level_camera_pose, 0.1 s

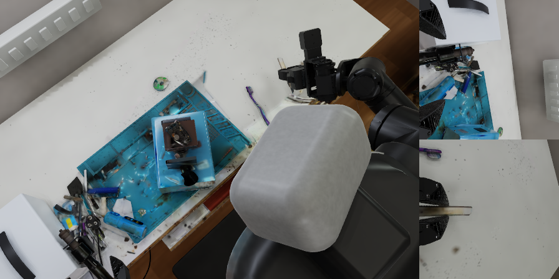R 241 951 549, -18 79 59, 96 1 28, 17. L -265 806 -24, -39 57 73, 89 1 46, 92. Camera 1013, 0 95 32, 100 0 0
R560738387482579559596501528017 L434701244461557573589501546092

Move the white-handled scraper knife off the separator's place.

R570743396484579559596499527005
